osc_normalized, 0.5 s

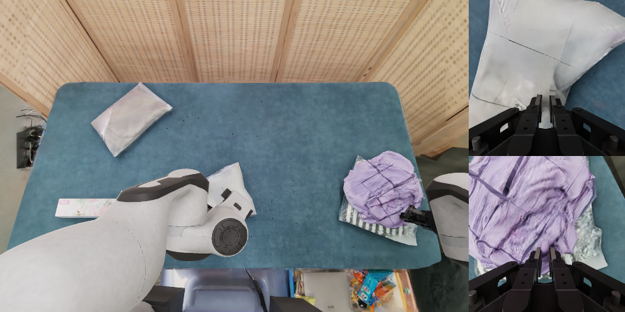R 367 -523 98, 20 13 -97, -39 -90 -20, 10. L 329 52 60, 23 17 -96, -55 -79 -27, 10. Camera 225 -13 873, 36 3 -93, 8 -100 0

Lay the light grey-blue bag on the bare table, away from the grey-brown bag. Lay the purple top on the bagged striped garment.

[-0.003, -0.002, -0.007, 0.008, -0.011, -0.002, 1.00, -0.004, -0.001, -0.005, 0.004, -0.003, -0.001, 1.00]
